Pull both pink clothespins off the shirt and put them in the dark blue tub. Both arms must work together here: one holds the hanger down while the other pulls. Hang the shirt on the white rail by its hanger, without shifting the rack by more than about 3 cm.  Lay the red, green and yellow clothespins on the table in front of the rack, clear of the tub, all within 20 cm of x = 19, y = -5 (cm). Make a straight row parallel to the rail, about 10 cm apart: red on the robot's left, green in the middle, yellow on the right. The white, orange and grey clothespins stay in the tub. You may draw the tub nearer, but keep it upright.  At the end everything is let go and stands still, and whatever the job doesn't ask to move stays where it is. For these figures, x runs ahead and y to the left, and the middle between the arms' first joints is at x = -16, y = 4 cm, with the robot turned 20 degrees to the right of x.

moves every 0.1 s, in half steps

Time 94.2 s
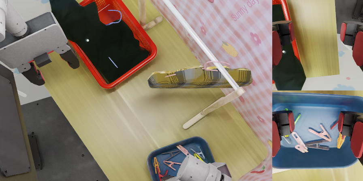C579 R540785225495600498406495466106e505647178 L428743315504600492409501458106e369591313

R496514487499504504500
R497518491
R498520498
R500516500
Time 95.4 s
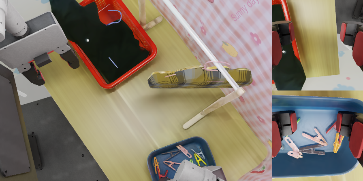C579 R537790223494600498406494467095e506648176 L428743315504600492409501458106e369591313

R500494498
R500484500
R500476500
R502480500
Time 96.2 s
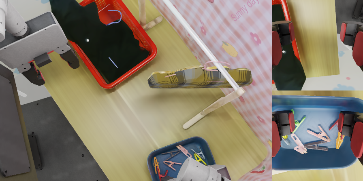C579 R539785224495600498405495468102e505646177 L428743315504600492409501458106e369591313

R513496510
R513496510501500496500
R511498510
R509498507
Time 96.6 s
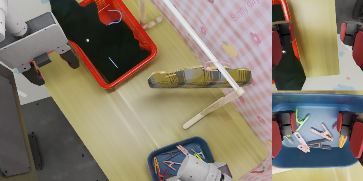C579 R541785226496600498405496468098e505647178 L428743315504600492409501458106e369591313

R507498507
R507496507502500498500
R507498505
R505498505500500498506
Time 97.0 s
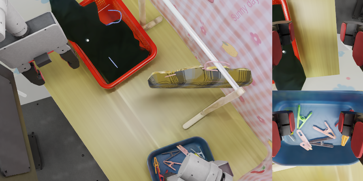C579 R542785228497600499405497467102e505647179 L428743315504600492409501458106e369591313

R505498505
R506498503500500500506
R506498503
R506498503
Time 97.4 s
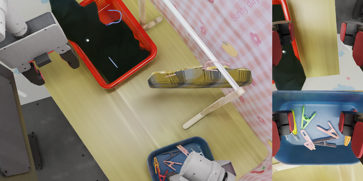C579 R544784228498600500405498468106e505647180 L428743315504600492409501458106e369591313

R503500505500500498500
R505500505
R505498505
R506498503
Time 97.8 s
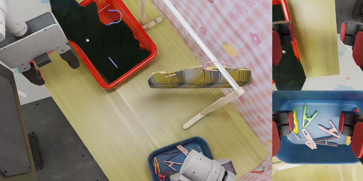C579 R545784229499600500405499468106e505647181 L428743315504600492409501458106e369591313

R505498505
R505498505
R504498503500500498500
hold
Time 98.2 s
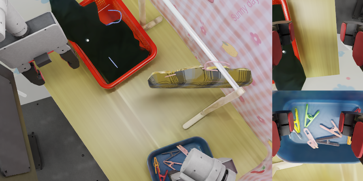C579 R546783230499600500405499467106e504648182 L428743315504600492409501458106e369591313

hold
hold
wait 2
R501510494500500500480
R502520486500500500480
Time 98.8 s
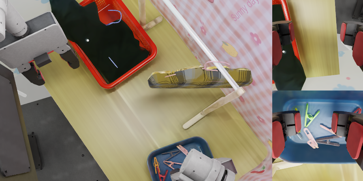C579 R546784230500600500405500467083e505648181 L428743315504600492409501458106e369591313

R506520485500500500508
R502524486500500500481
R500526488500500500485
R502518488500500500517
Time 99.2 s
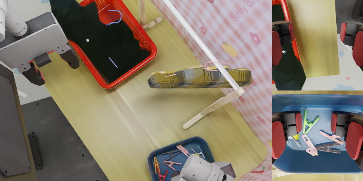C579 R547789227499600500405499468067e505650180 L428743315504600492409501458106e369591313

R501518494
R500522498500500500509
R500520498500500500489
R500514500500500500491
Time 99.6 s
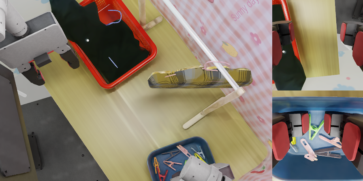C579 R547793226499600500405499468042e506652179 L428743315504600492409501458106e369591313

R500512500
R500510500500498500485
R500508500500498500478
R500508500
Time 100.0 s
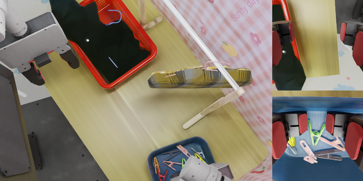C579 R547795226499600500405499467035e506654180 L428743315504600492409501458106e369591313

R500506500500500500487
R500502500500500500489
R500500500500500500484
R500502500500500500491
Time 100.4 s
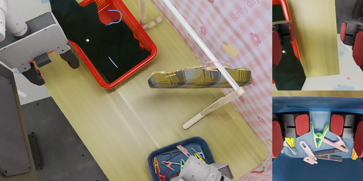C579 R547795226499600500405499467017e506654180 L428743315504600492409501458106e369591313

R500500500500500500492
R500500500500500500493
R500498500500500500493
R500494500500500500493
R500484500
R500474500
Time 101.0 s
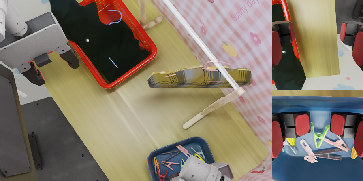C579 R547794226499600500406499467016e506654180 L428743315504600492409501458106e369591313

R500472500
R500472500
R500472500
R500476500
